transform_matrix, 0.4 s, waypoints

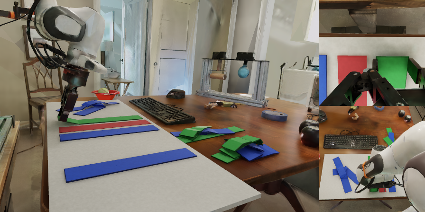R 238 87 47, -31 0 -95, -2 100 1, 49. Camera 199 -654 249, 46 86 -22, 89 -46 5
matrix: -0.950 -0.022 -0.312 0.238 -0.023 1.000 -0.001 0.087 0.312 0.006 -0.950 0.047; gripper: 0.049

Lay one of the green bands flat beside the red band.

matrix: -0.949 -0.021 -0.315 0.237 -0.022 1.000 0.000 0.087 0.315 0.007 -0.949 0.049; gripper: 0.036
